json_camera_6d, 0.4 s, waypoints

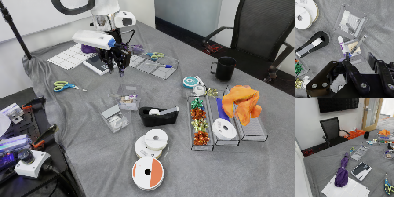R -117 -100 717, 6 75 65, -85 -30 42, 46. Camera 612, -7 -74 -67
{"arm": {"position": [-0.117, -0.100, 0.717], "rotation": [-0.517, 0.583, -0.627, -0.854, -0.303, 0.423], "gripper": 0.046}}

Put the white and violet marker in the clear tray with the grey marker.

{"arm": {"position": [-0.070, -0.054, 0.732], "rotation": [-0.336, 0.651, -0.681, -0.939, -0.178, 0.293], "gripper": 0.046}}
